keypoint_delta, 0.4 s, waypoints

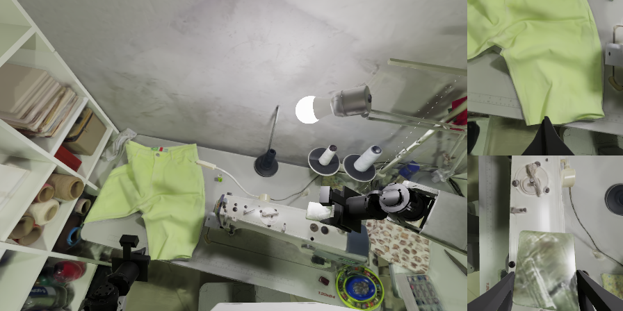R 261 653 186, -45 88 15, 27 -3 96, 53. L -288 795 100, 6 76 65, 100 -1 -8, 0. Base. Head 0 60. Camera 990, 0 87 50, 100 0 0

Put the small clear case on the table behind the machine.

R483524581515506487504510480 L500499501500502498500502498 B500500500
